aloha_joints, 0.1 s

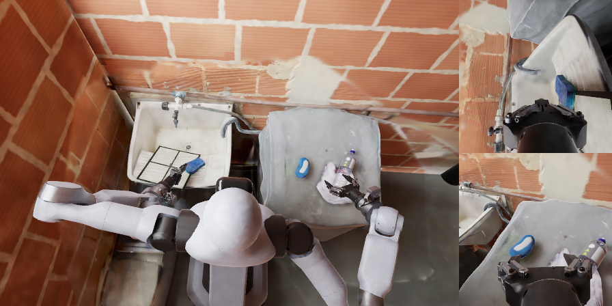R joints -131 51 109 122 52 -35 -54, 296 -453 158, 77 30 -56, 36 -93 -1, 90. L joints 80 17 14 -134 5 17 -43, 375 237 52, 83 -41 -37, -39 5 -92, 0. Camera -155 10 1220, 46 1 -89, 5 -100 1
[1.405, 0.301, 0.240, -2.338, 0.094, 0.303, -0.744, 0.00, -2.286, 0.892, 1.908, 2.127, 0.910, -0.607, -0.950, 1.00]

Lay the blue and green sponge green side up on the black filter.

[1.392, 0.314, 0.242, -2.332, 0.029, 0.226, -0.736, 0.15, -2.286, 0.892, 1.908, 2.127, 0.910, -0.607, -0.950, 1.00]
